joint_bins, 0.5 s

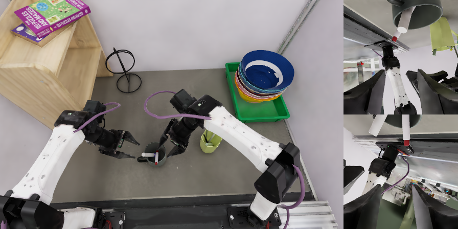R joints 40 107 99 -68 -32 72, 221 33 198, -20 54 -82, -52 -77 -38, 41. L joints -10 86 74 -77 32 -77, 230 148 189, -7 -53 -85, 93 -34 13, 42. Camera 12 7 834, 49 -1 -87, -3 -100 -1

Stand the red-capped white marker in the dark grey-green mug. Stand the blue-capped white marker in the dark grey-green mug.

128 128 128 128 128 128 124 128 128 128 128 128 128 126
